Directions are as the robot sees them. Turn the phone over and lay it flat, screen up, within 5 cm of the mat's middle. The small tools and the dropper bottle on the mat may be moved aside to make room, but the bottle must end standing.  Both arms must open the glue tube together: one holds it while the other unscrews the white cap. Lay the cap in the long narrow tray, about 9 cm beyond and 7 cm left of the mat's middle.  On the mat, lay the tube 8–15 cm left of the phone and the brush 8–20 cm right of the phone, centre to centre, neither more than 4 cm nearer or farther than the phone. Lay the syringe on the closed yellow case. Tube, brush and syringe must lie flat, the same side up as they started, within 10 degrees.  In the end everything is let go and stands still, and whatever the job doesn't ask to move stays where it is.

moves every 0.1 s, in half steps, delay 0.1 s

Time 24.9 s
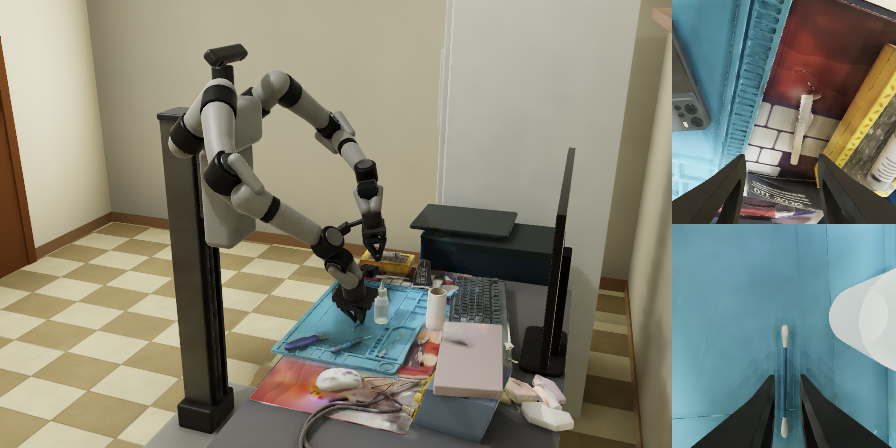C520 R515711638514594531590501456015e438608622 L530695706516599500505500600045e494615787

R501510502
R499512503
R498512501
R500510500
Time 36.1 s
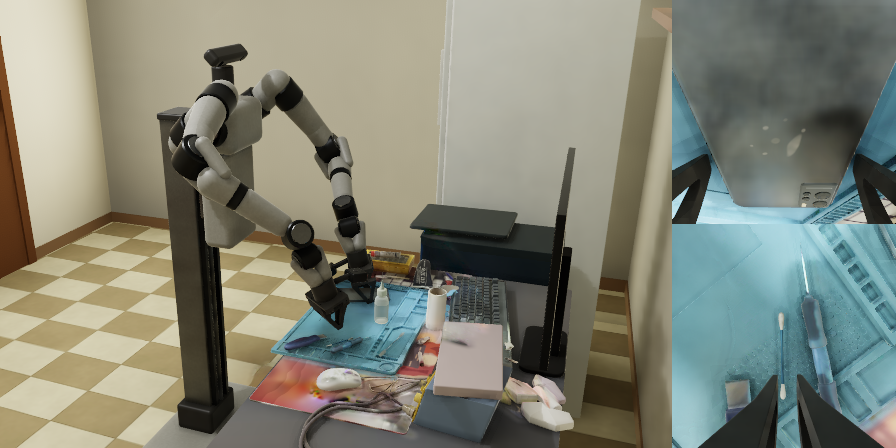C520 R501701613529594517553499415011e422597615 L522711678526596501497500600091e495628762

R500500500
hold
hold
R502498499499500498540 L500500500500500500460
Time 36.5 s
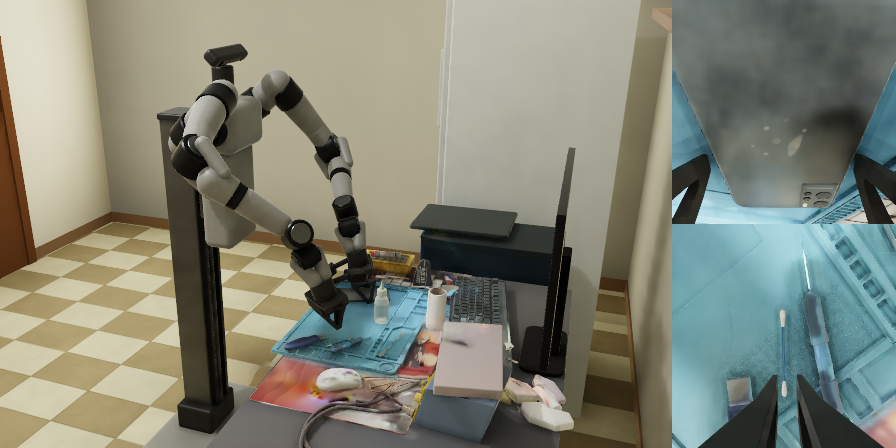C520 R501701613529594518552500415011e422597615 L522711678526597501497500600091e495628762

R502498499499500498540 L500500500500500500460
R500500500500500500540 L500500500500500500460
R500500500500500500540 L500500500500500500460
R500500500500500500533 L500500500500500500460
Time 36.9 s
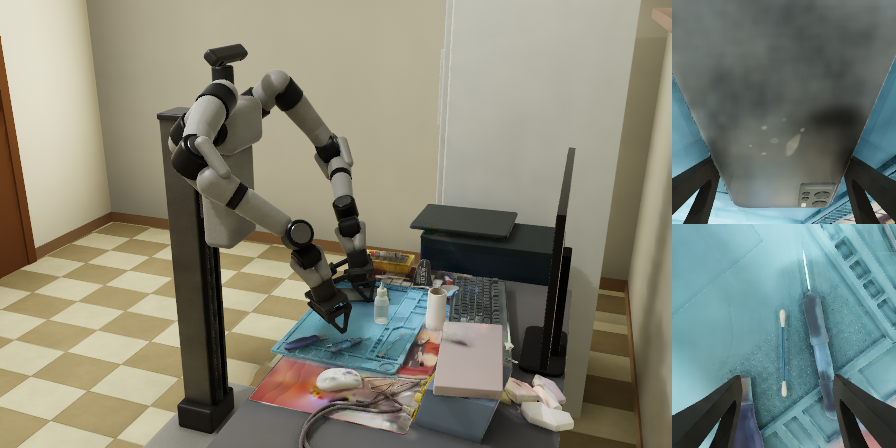C520 R501701613529594517552500415073e422597615 L522711678526597501497500600077e495628762

R500500500500500500517
hold
hold
hold
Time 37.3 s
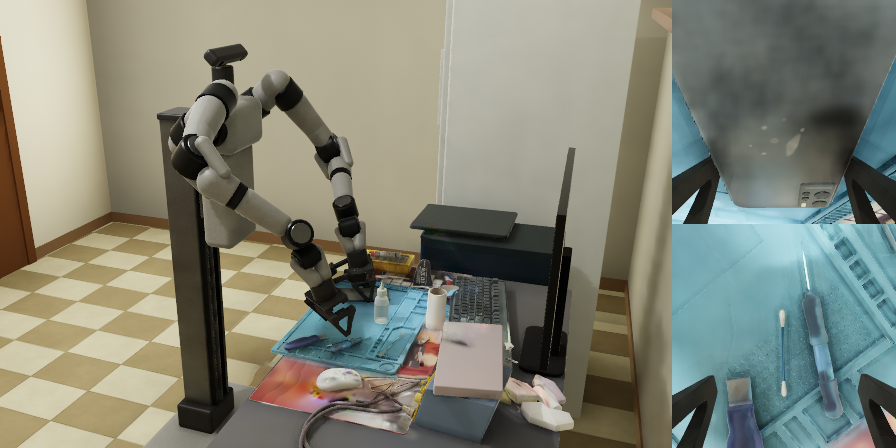C520 R501701613529594517552500415089e421596615 L522711678526597501497500600078e495627762

hold
R500490513503492490500 L500484500
R503482526506482481500 L498466501
R498480530505478479500 L497456497491496505490
R494482525503480480500 L504456499486494507490
R492486531506480481500 L508468504477490513490
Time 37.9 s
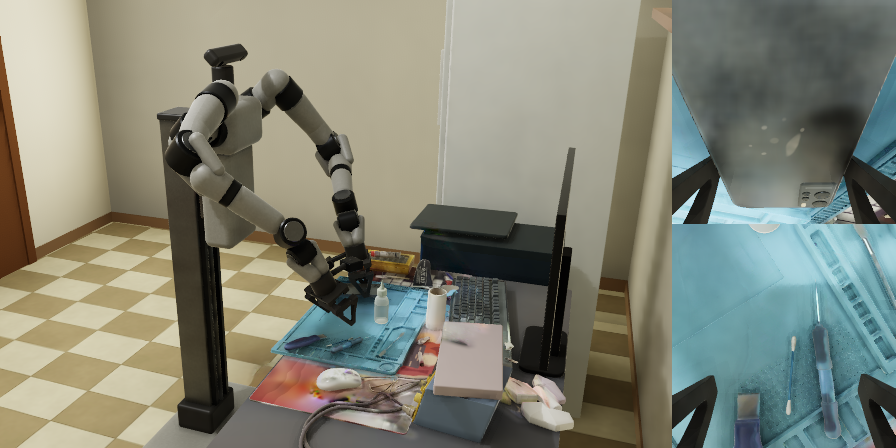C520 R503695619540588526563494423089e418594615 L520706677522598496496505600078e496626766

R494484530507480478500 L503474501470490517490
R494482530507478478500 L500476500468490518490
R493484532505478479500 L491480503471492519490
R493486534506478481500 L488480502471492519490
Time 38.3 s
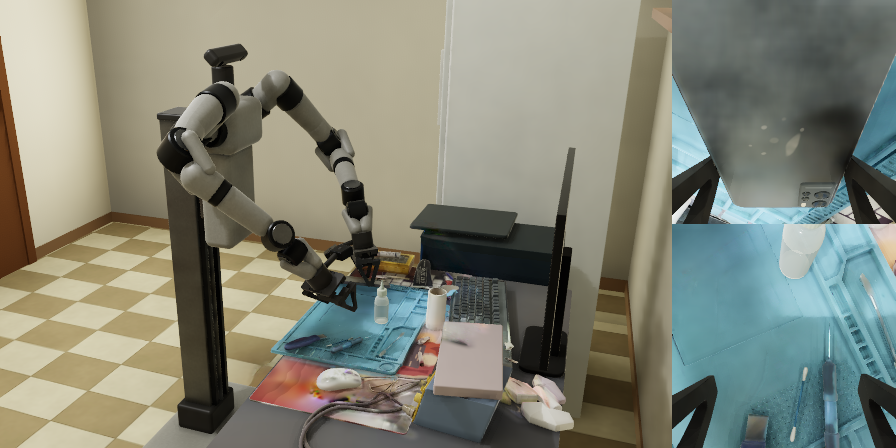C520 R503690625549579537573486433089e414593615 L521700677511596476487526596078e495625774

R494484536507478478500 L494478500471490519490
R494484532507480478500 L495478498471490519490
R496484529505480479500 L493478498469492520490
R498484529505480479500 L490476497469492520490
